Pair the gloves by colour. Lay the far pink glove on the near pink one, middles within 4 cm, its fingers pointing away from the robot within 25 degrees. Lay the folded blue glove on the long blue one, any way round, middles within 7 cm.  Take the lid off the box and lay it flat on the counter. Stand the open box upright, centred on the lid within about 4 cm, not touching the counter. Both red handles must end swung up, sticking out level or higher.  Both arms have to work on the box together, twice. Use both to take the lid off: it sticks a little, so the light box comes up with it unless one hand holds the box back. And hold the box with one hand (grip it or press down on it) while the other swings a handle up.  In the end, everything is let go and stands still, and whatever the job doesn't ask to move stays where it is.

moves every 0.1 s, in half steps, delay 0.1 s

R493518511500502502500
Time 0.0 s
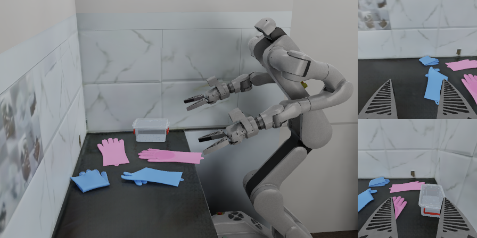C521 R508668748407536490490500599119e670620744 L522671619407537491491502600119e680620651

R488538523500504504500
R478562540499506508500
R471576549499506512500
R464590553499506512500
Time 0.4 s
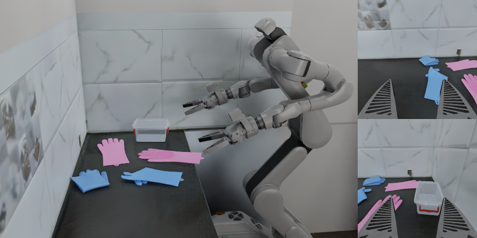C521 R505679754406533493493500600119e666626744 L522671619407537491491502600119e680620651

R462594552499508512500
R460594536499506508500
R460592520499502506500e443566508
R465576508
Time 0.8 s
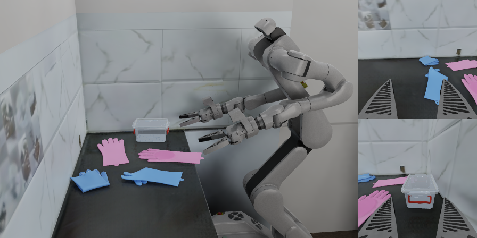C521 R499699763404527497497500600119e656640743 L522671619407537491491502600119e680620651

R470562501
R478544498
R483532494
R490514495
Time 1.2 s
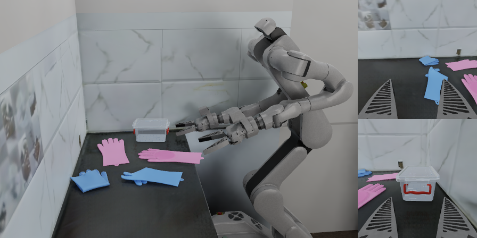C521 R494711764404526497497500600119e649648744 L522671619407537491491502600119e680620651

R494502495
R496498496
R498498496
R498498496
R498498496
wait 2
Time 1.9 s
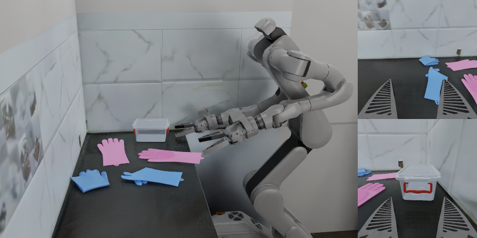C521 R493713764403526497497500600119e647649744 L522671619407537491491502600119e680620651

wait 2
R480510500500504500500
R462520500500508500500
R449522503500508500500
R447518503
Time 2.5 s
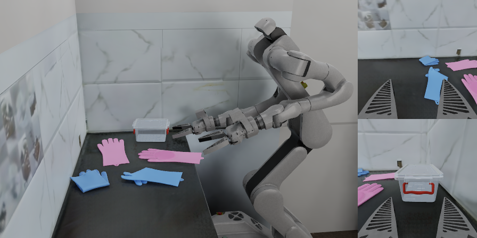C521 R488715763403525499499499600119e643652743 L522671619407537491491502600119e680620651

R451512503
R455508503
R461508504
R467508505
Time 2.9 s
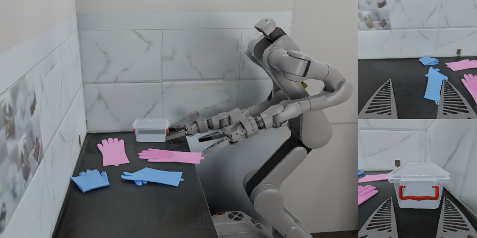C521 R479717763403525500500500600119e636656743 L522671619407537491491502600119e680620651

R481506506
R493504505
R499504506
R501506506
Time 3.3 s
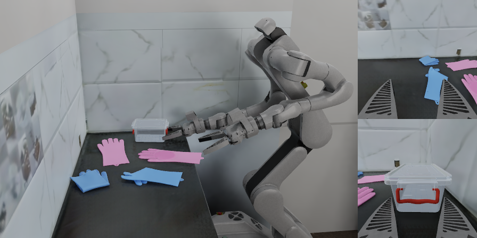C521 R475717763403525500500500600119e633658743 L522671619407537491491502600119e680620651

R501504506
R502502504
hold
hold
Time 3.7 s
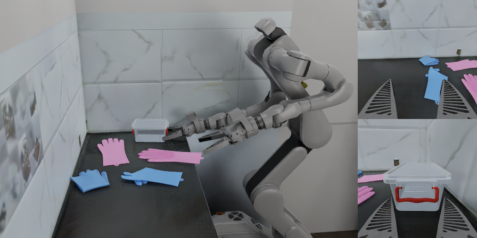C521 R475717763403526501500499600119e633658743 L522671619407537491491502600119e680620650

hold
R500500502500500500460 L478508498500504498460
R502500502500500500460 L454514495500510496460
R502500502500500500460 L420516496502516496460e435618409
R500500500500500500460 L398516496502518496460e405634384
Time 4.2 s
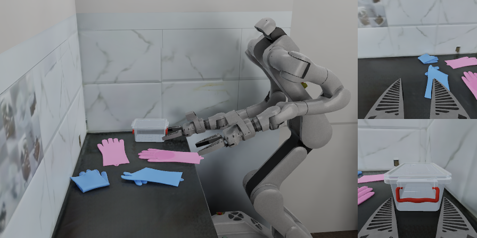C521 R475717763403526501501499600117e633658743 L517675618408540495496502600069e675629645

R500500500500500500460 L395518507494526499466
L400514518490530503491
L430508531481532512500
L458502542474534519500
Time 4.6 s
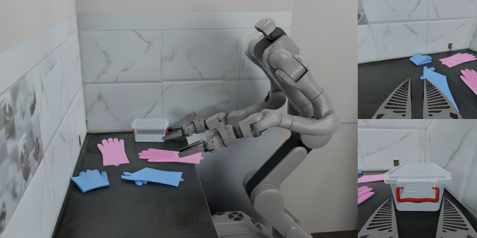C521 R475717763403526501501499600117e633658743 L498679620409540510514506599029e659648624

L476508554470540521500
L482512560466542523500
R500476500 L482510562463542524500
R500452500 L481508564465542527500
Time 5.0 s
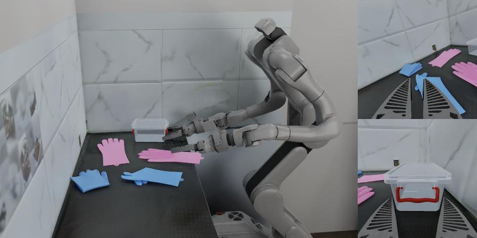C521 R475717763403526501500499600117e633658743 L493681630409530528537531587029e655647612

R511440491500498500490 L482508562465542527500
R522442484498494500490 L480506562465542527500
R542458464498486500490 L480506562465542527500
R557472450500480500490 L480506562465542529500
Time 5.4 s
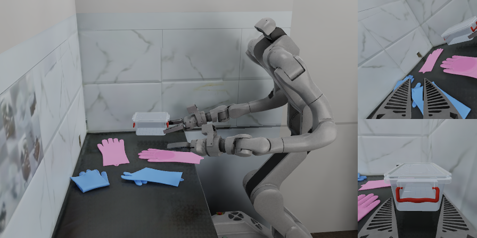C521 R478705761403526497497499600117e640654744 L489683643415522548551559563029e645648600

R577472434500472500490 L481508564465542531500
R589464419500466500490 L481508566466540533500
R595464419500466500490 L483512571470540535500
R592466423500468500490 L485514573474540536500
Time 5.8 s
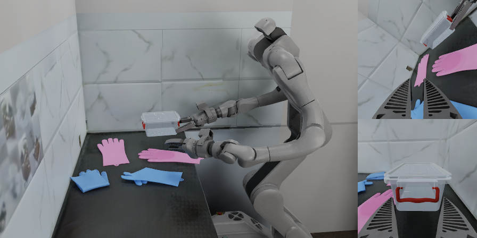C521 R491700749405526480480499598117e650646749 L487686656426520565551579534029e630649592

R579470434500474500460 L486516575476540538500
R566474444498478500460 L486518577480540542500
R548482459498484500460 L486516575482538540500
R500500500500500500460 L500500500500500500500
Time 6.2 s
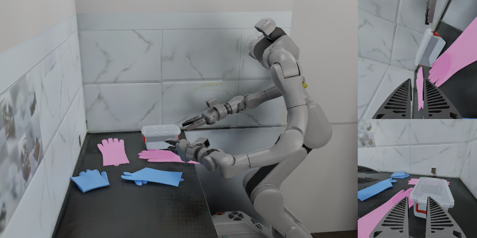C521 R508694734412526461460499592037e660636755 L485693674445515582531595503029e608652591

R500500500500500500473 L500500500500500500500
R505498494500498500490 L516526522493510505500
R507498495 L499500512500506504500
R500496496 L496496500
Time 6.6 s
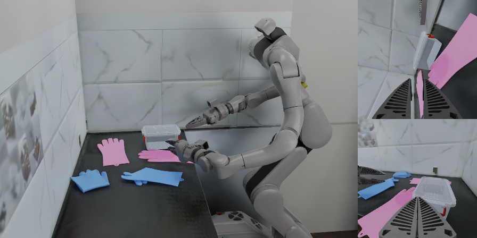C521 R509694734412526461459499591000e661635756 L486694676448515584528596500029e603652592

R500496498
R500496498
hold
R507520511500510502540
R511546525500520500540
